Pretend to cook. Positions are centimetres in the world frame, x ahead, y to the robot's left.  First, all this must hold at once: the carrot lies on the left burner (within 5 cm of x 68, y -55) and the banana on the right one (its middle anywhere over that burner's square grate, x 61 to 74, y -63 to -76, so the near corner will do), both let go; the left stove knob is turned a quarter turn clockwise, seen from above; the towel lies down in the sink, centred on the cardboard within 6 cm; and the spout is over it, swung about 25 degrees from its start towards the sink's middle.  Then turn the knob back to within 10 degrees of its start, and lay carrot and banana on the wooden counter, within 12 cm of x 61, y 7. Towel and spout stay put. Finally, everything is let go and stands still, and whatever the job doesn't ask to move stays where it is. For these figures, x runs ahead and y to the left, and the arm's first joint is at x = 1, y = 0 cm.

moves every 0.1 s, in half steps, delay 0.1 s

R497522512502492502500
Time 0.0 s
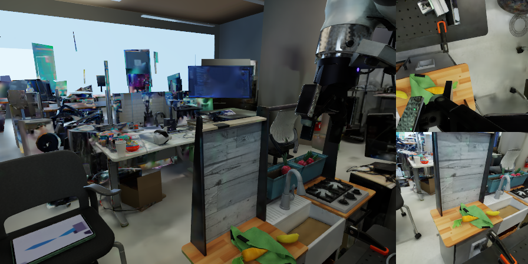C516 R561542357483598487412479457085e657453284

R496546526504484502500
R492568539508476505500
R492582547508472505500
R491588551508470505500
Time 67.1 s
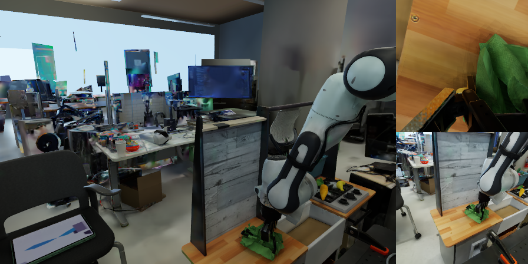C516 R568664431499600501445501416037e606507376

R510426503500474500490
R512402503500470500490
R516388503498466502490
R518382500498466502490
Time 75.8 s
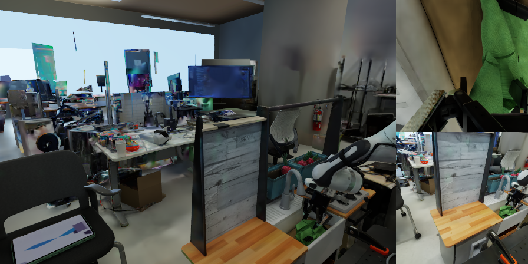C516 R630677474473596500537510408057e660539385

hold
hold
hold
hold
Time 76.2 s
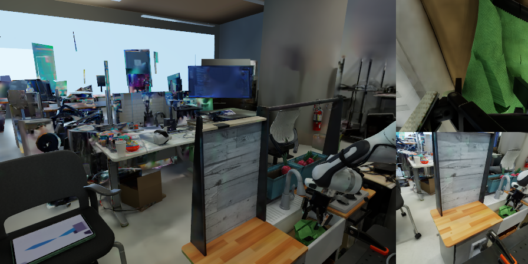C516 R631678474473596500537510408064e660540385

R498498498
R498498498
R498498498
R498498498
R498498498
R498498498
R498498498
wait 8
R506474499
R514450495
R521426492500500500494
R525408484500500502494
R524398476
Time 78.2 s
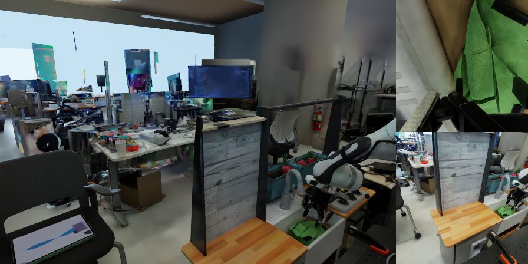C516 R632673476473596501537511408060e661536385

R523396468
R518398459496504500488
R512400455494510497488
R506402450494522495479
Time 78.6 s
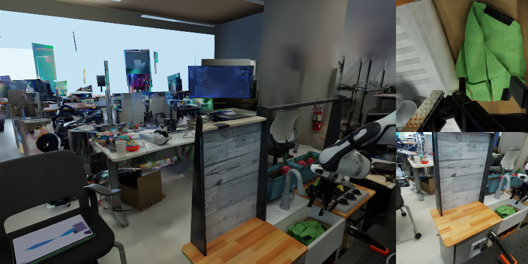C516 R636661476472596502536512408055e665525384

R505400448493530491489
R503402446495536490478
R503402446495540488487
R499406442497542488475
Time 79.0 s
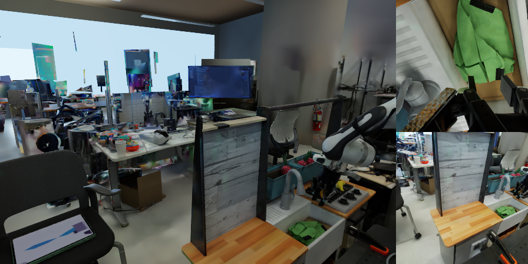C516 R635647473474596501526508404034e666511381

R495410441497544486484
R483418442497548486477
R471426441497550484484
R461438446499552488493
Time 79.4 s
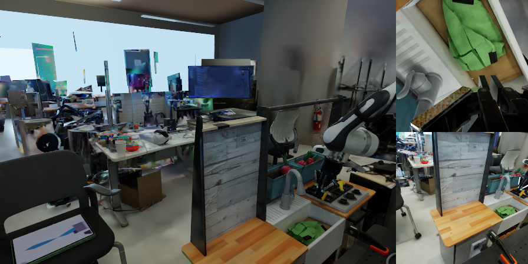C516 R632633467478598504504504400004e661495376

R454448448501554490500
R448458451503556492500
R444466453503556492500
R438472456503556494500
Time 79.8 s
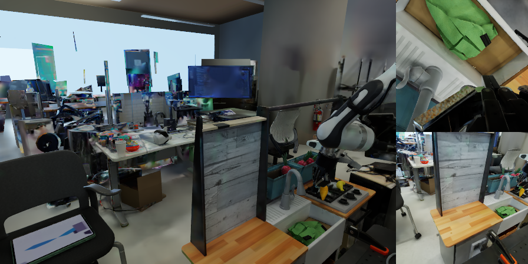C516 R623627462483598507478503402000e652485373

R433476458503554494500
R435478466504554496500
R438480474504556496500
R448482495504554496500
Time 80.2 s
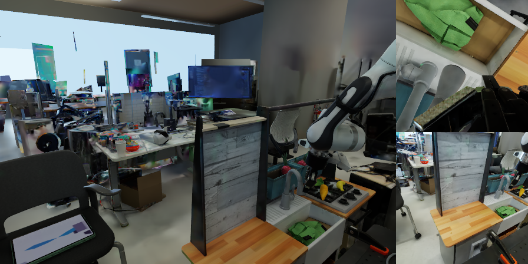C516 R611624457486599510454503411000e641481371

R456484516504552496500
R475486536504542498500
R489490551504532498500
R501496554502524500500
